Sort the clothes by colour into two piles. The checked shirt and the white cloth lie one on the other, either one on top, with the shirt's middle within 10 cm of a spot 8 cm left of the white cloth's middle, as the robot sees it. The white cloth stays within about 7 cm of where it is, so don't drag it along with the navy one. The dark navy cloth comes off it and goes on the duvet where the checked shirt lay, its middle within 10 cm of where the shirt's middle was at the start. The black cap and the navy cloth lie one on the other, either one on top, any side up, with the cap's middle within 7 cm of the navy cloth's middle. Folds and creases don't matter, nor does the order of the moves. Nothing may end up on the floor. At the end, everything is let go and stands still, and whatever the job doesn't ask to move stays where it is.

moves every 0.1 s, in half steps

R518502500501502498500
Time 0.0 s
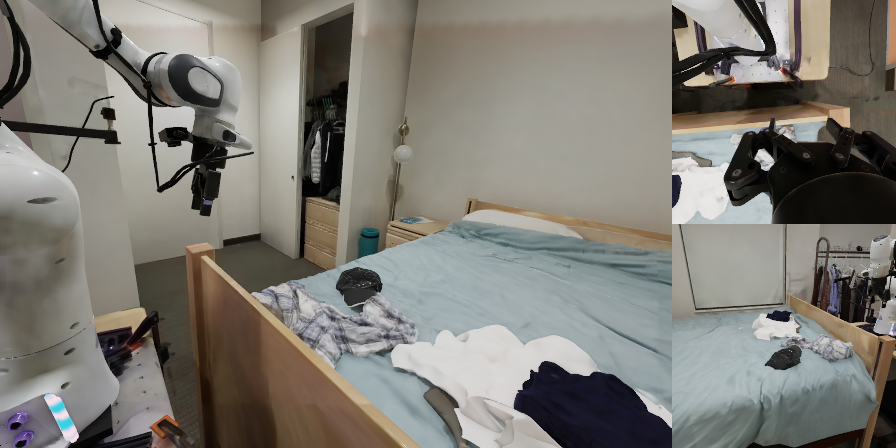C515 R420546406486597482440506579089e378445316

R538506500501504498500
R576512499504510497500
R610516498504512495500
R641522497505516494500
R661524498506516492500
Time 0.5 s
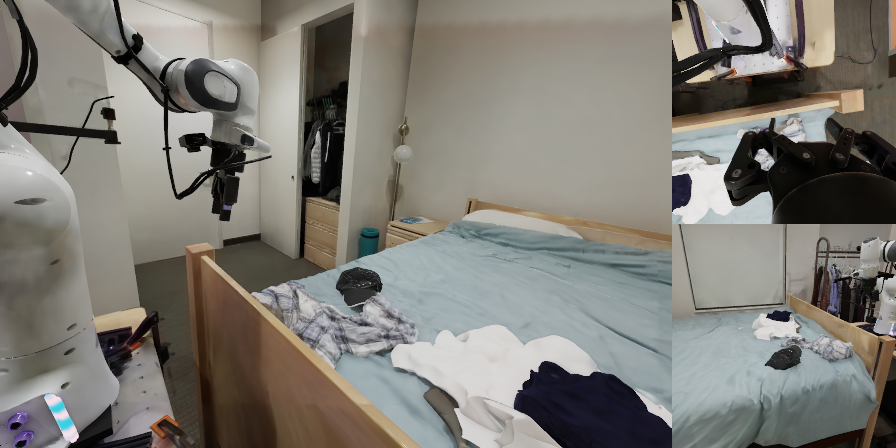C515 R435548405488598486446505584089e381443320

R671526500506516492500
R676524503505516494500
R677522506505518494500
R679524507505518494500
R678532508505518494500
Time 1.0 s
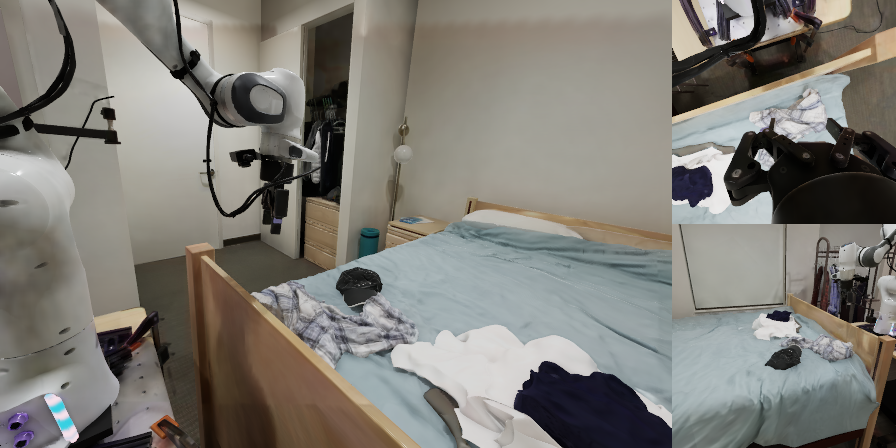C515 R466553404492599493459503591089e393441330

R678538508505518494500
R674554508503518493492
R672566508503516493492
R657576507503516493494
R643582507503516493500
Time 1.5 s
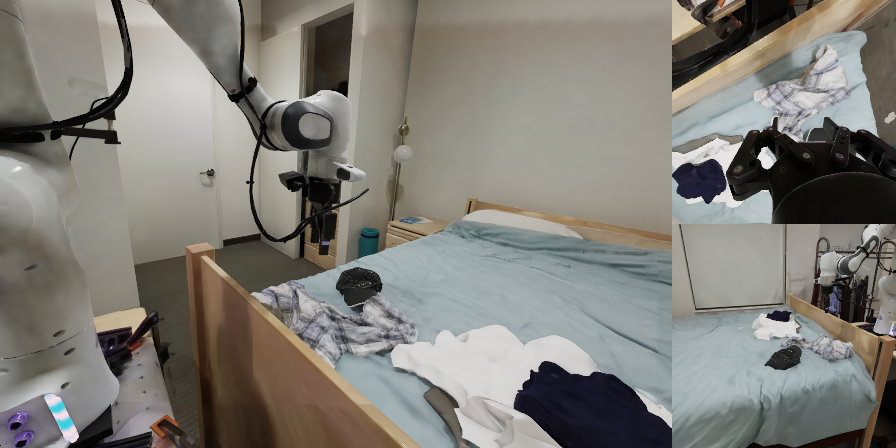C515 R495564404496600498471501596080e412442341

R621576507503514493500
R603566508503512495500
R579548507503508495500
R564534506500508496500
R545518504500504496500
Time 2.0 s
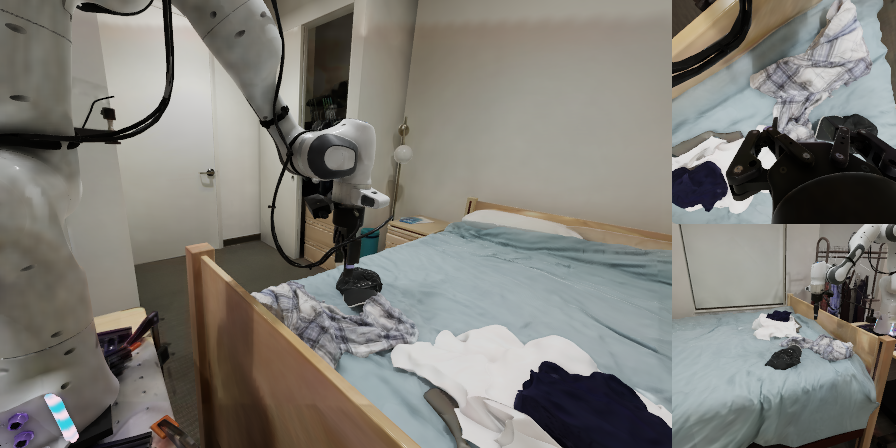C515 R509575404498600500477499597080e426446348

R531506504
R521498502
R518496500
R516496499
R516496499
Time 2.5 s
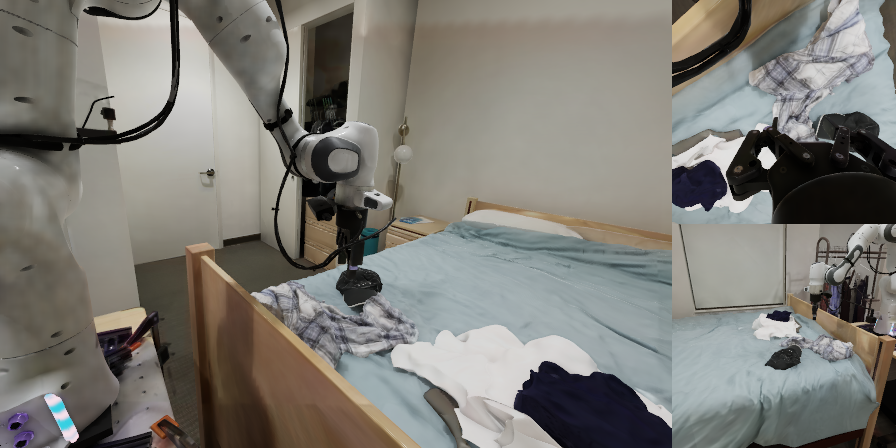C515 R511576405499600500477499597080e428447349

R514498498
R510500498
R505502498
hold
hold
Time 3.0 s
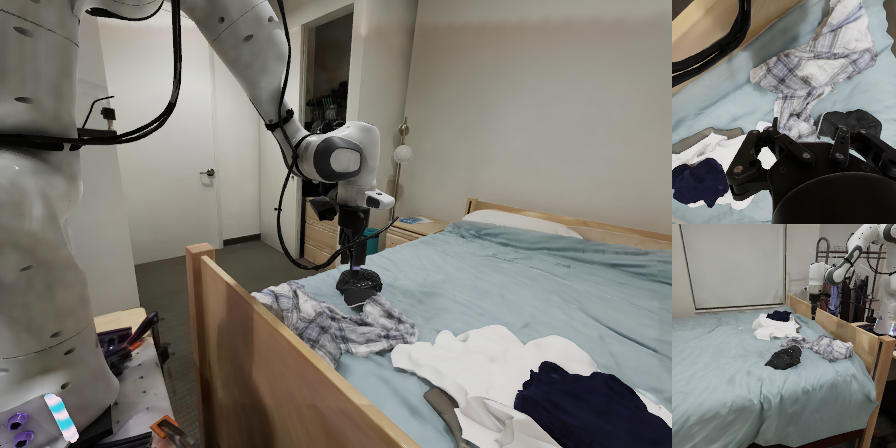C515 R512576405500600500478500597080e428448349

hold
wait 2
R502518505
R505538509500496500500
R509576513500492500500
R513606520499488502500
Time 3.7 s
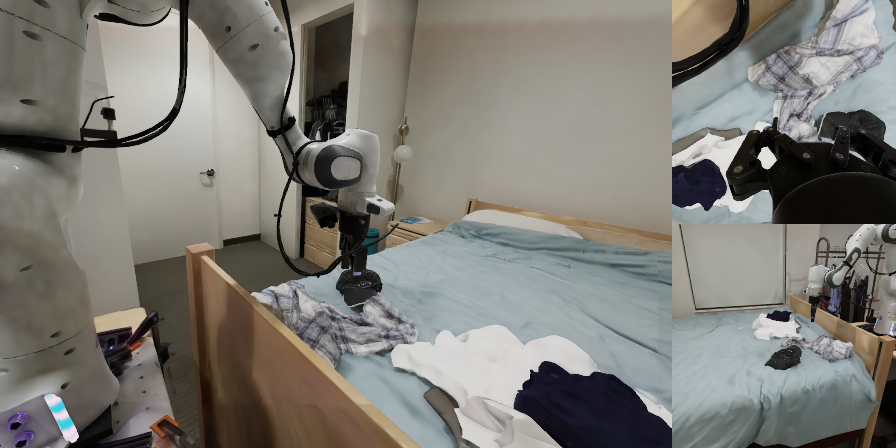C515 R513581405501600500477500597080e432450351

R513624524499484502500
R516628528499482502500
R512616526501484503500
R510602520502488501500
R508590515502492501500
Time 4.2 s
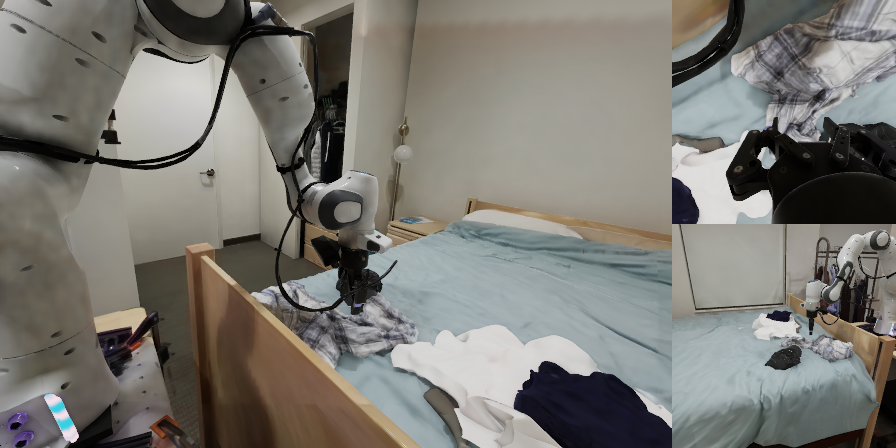C515 R515603408500600500471500596080e444459358

R506584512500492500500
R505568509500494500500
R504556506
R505534504500496500460
R503516504500496500460
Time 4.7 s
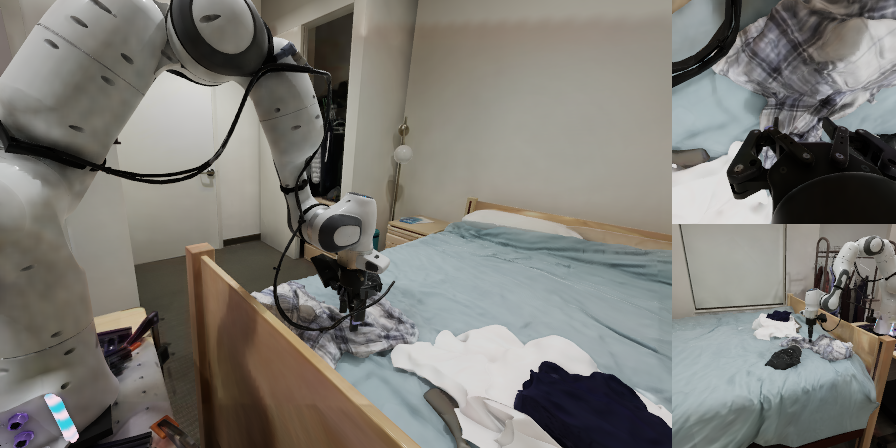C515 R515615409500600500470500595073e450466362

R504504502500496500460
R503506495500496500460
R505508485497498501460
R505510480497500501460
R503514479497500501460
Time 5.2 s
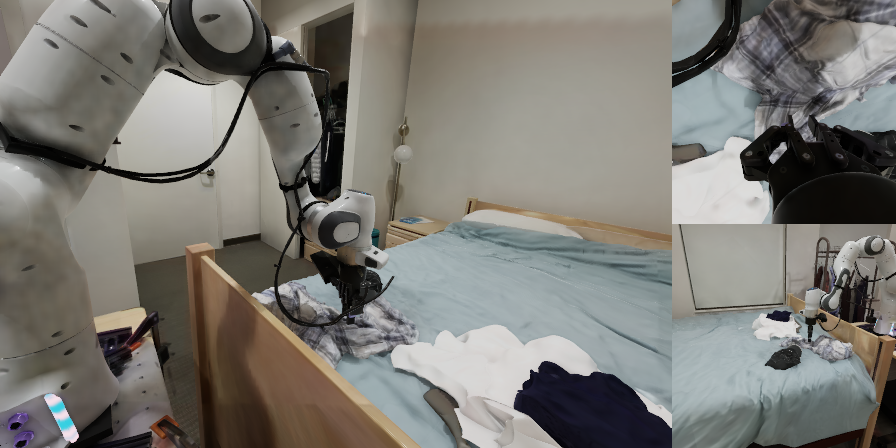C515 R516613411501600501469499595028e449465362

R502518479496498503468
R498520481496498503477
R498522481496498503486
R497522479496498503490
R497522479496498503490
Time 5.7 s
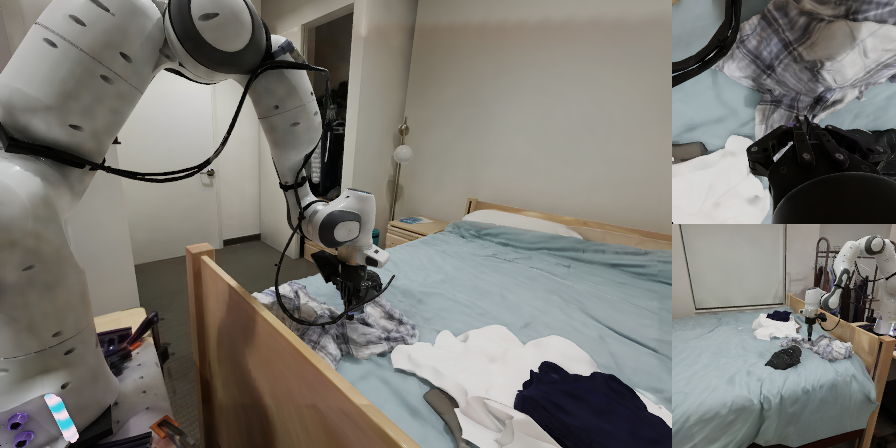C515 R516612412501600501469499595010e449465362

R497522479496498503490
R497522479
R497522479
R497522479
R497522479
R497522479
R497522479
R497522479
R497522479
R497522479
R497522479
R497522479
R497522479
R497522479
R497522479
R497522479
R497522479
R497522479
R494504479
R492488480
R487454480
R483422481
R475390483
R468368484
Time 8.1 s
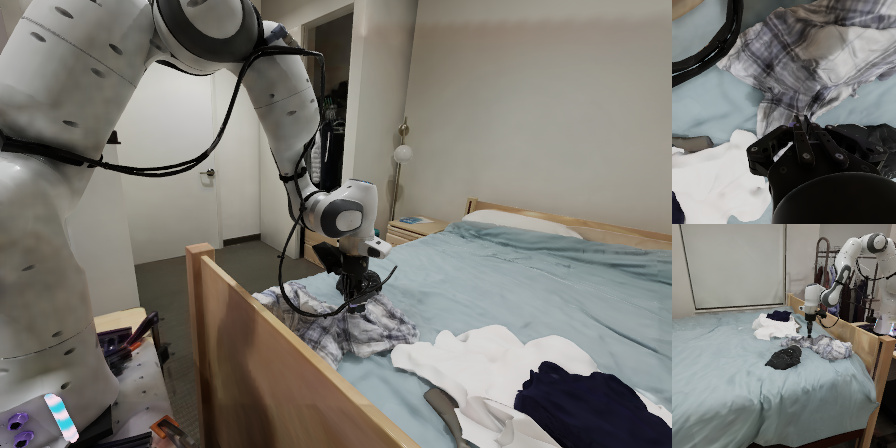C515 R517605411501600500469500595010e445461360

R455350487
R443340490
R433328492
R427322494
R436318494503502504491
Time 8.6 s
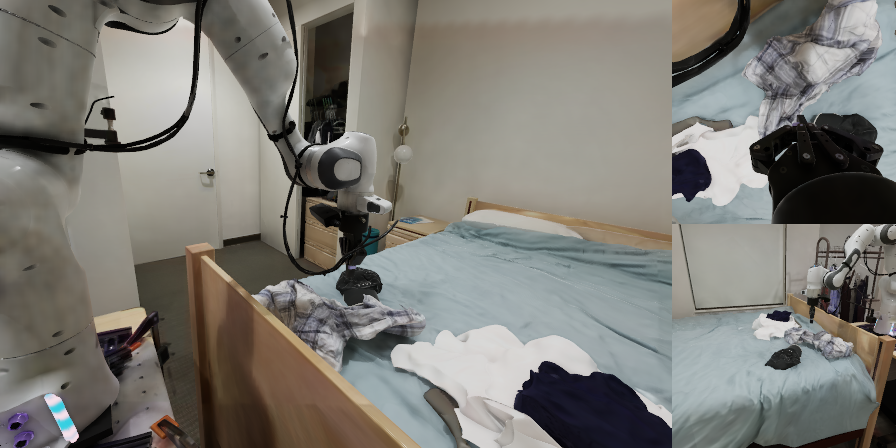C515 R513577411502600499468502595000e431450352

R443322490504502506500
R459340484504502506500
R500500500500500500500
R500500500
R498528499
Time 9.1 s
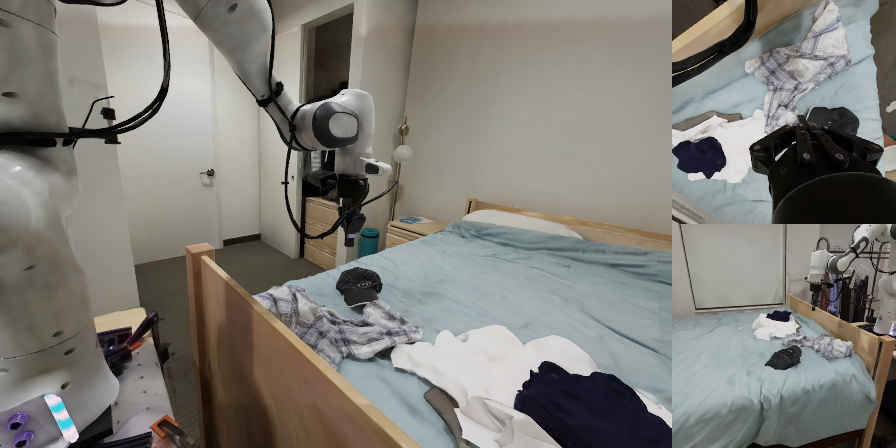C515 R511560410503600499469502595000e421445346

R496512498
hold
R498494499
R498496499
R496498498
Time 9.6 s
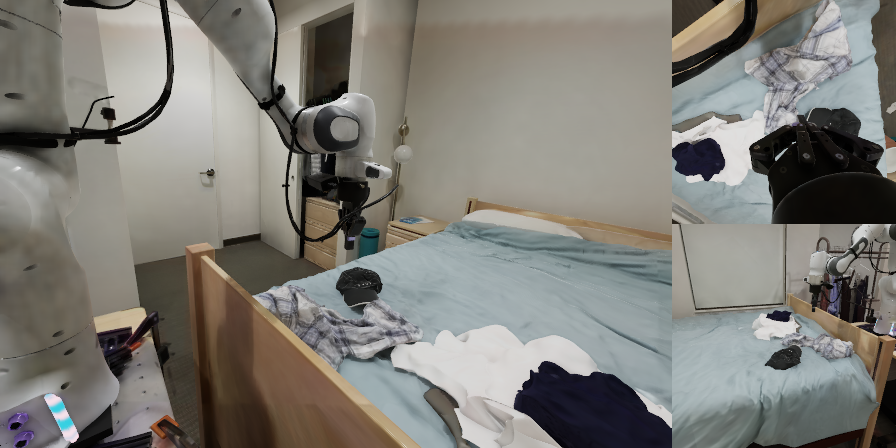C515 R512561411503600499469502595000e422445347

R495498497
R499516493502500501540
R502536487504500502540
R510574480505500504540
R515610474508500506540
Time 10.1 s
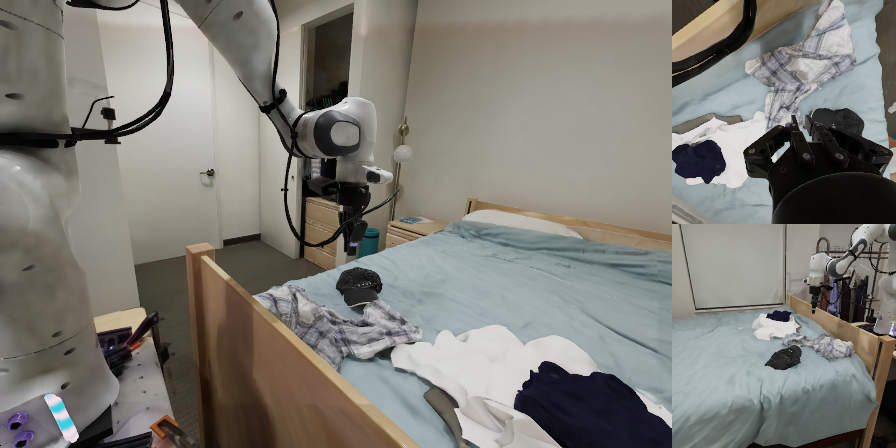C515 R513565408503600499469502595025e424446348

R518636471510500507540
R520648472512500508540
R518636477512500508540
R517620484512500508536
R511590490511500505527
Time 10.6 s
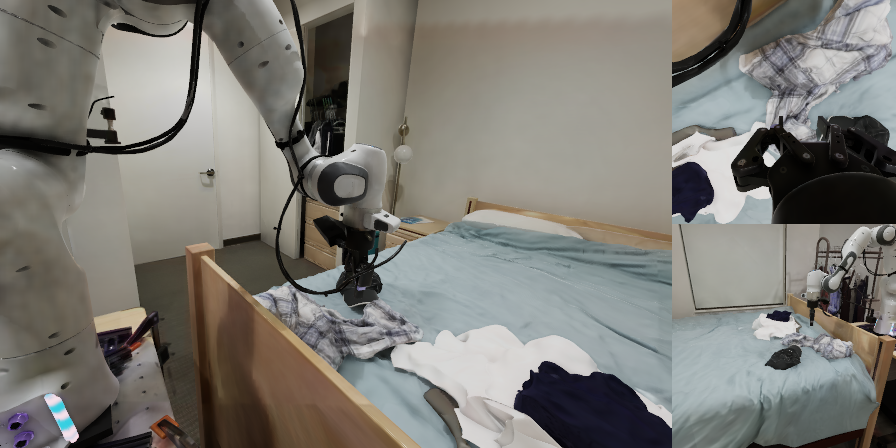C515 R516589402499600503469496595067e436452351

R510566494509500504519
R505538503508500502510
R503520508
R501508512
R499506511
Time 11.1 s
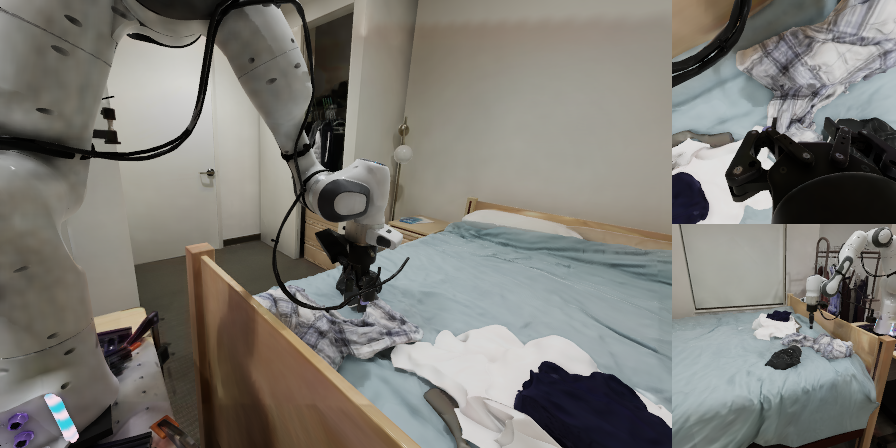C515 R517594401498600505469495595082e440454353

R499506511
R499506511
R498506508
R499506506
R498504504
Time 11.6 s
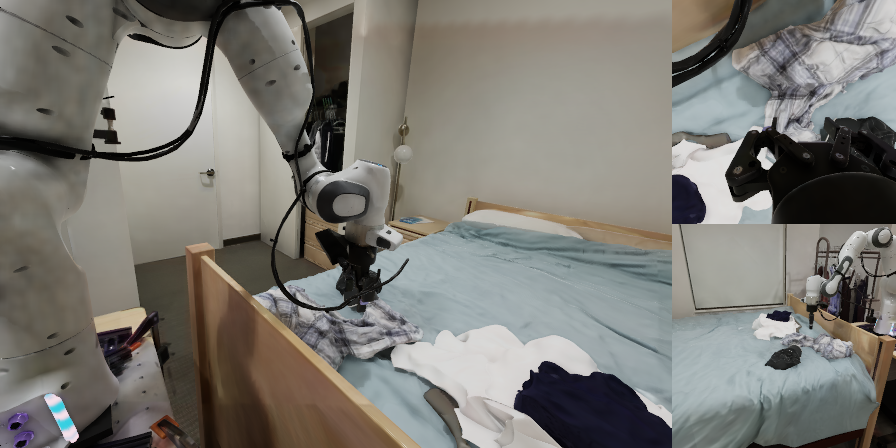C515 R517595402498600507469493595082e440455353

hold
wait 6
R500514500497500501500
R500530500
R500552500
R502568501496500498500
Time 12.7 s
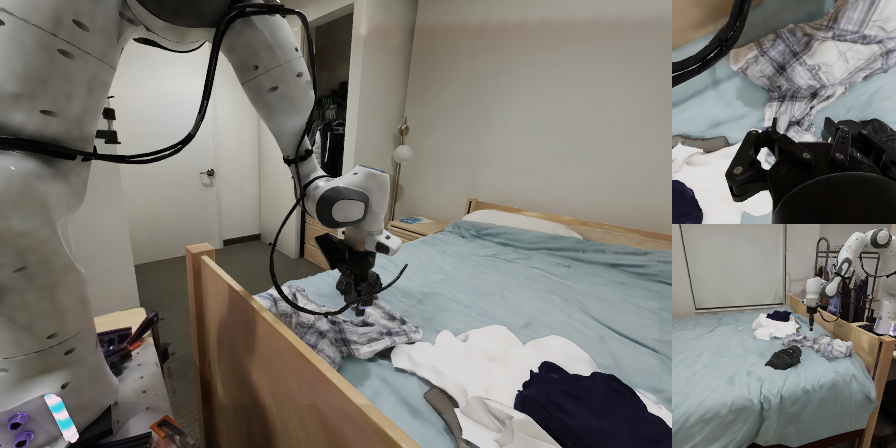C515 R517599402497600507470492595082e442456354

R504576502
R504580502495498497500
R505576504494498499500
R505574503492498498500
R508560502493498497500
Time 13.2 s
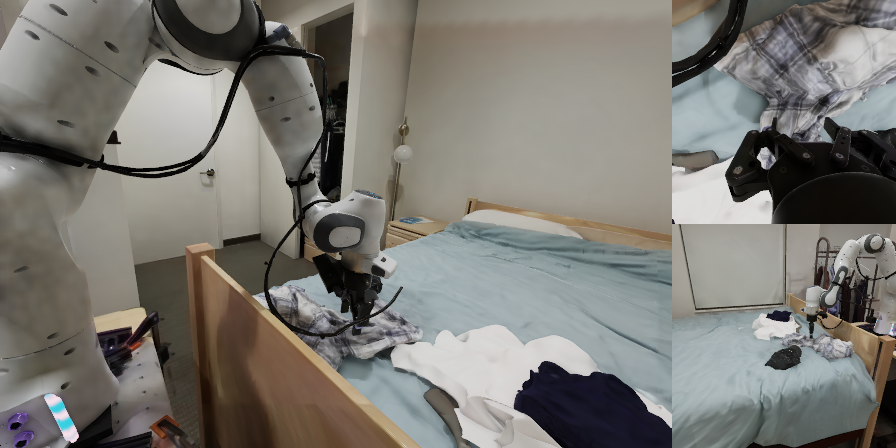C515 R516612402497600507469493595082e449463358

R510550498493498497500
R508532497493500497500
R507520495493500497500
R505514494493500497500
R505512494493500497500
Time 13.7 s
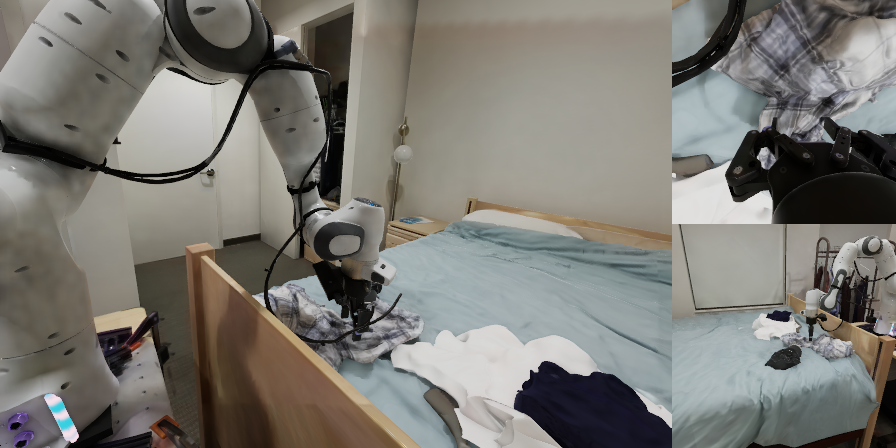C515 R516616403497600506469493595082e451465359

R505512494493500497500
R505512494493500497500
R504512495
R504510495
R503510495
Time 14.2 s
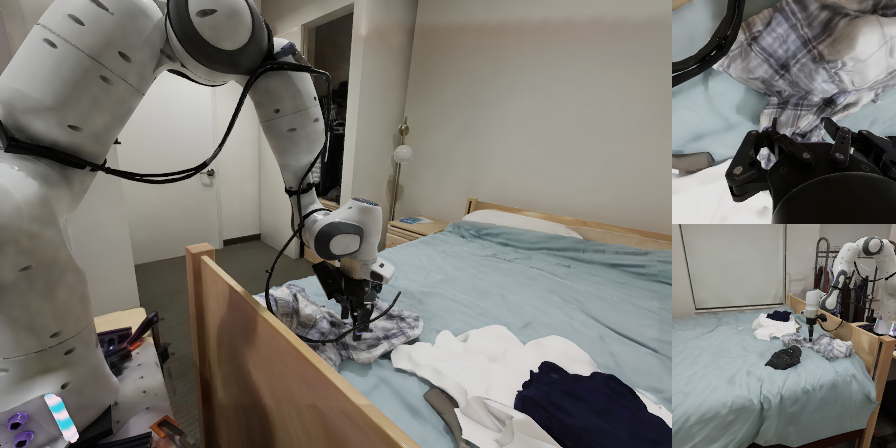C515 R517616403499600503468496595082e451466361

R503508495
R503508495
R503508495
R503508495
R503508495
R503508495
R503508495
R503508495
R503508495500502500460
R503508495500502500460
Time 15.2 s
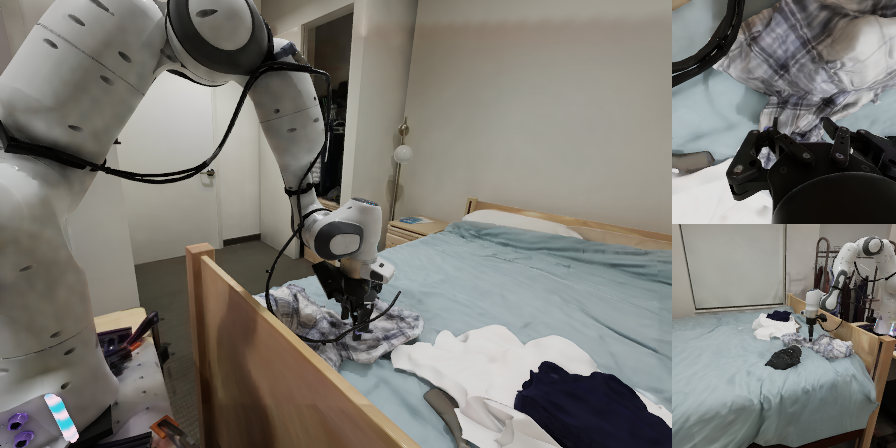C515 R517616403499600503468496595075e451466361

R503508495500502500460
R504510487499504502460
R507512477499504502460
R509514469499504502460
R509516467499504502460
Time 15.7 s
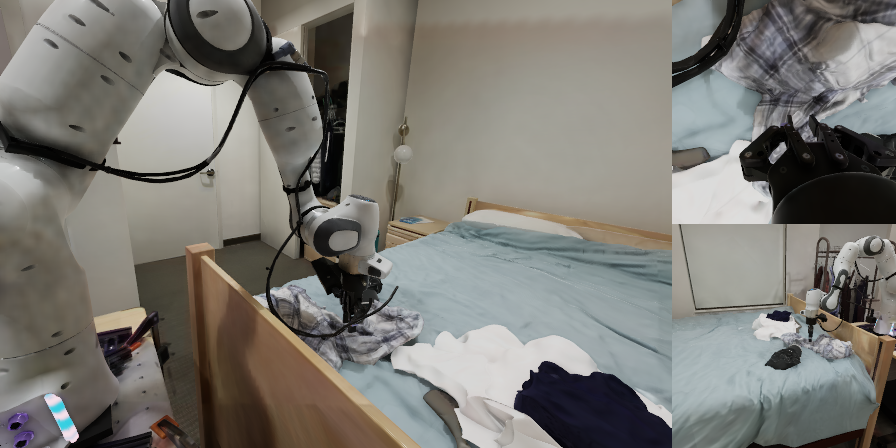C515 R516615406500600504467496594030e450465362

R508518466498504504466
R505522467498504504475
R503524466498504504484
R504524464498502504490
R504524464498502504490
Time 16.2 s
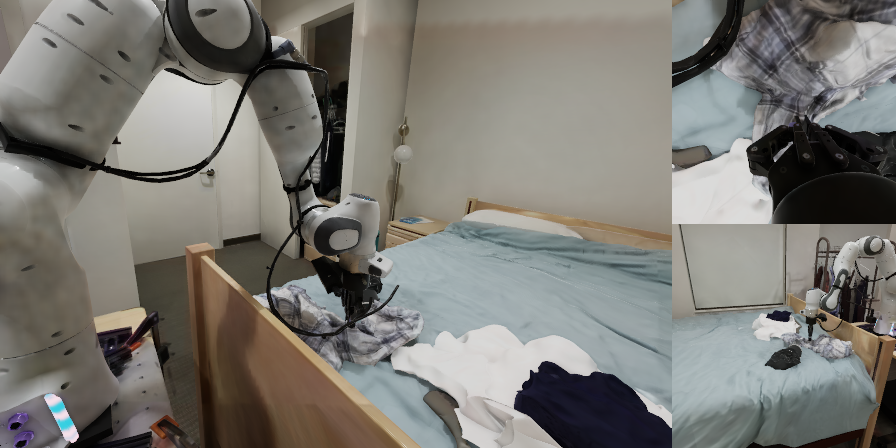C515 R517614406500600504468496595010e449465361

R504524464498502504490
R504524464
R504524464
R504524464
R504524464
R504524464
R504524464
R504524464
R504524464
R504524464
R504524464
R504524464
R504524464
R504524464
R504524464
R504524464
R504524464
R504524464
R500508467
R500492469
R497470470
R493450472
R490432475
R487416476
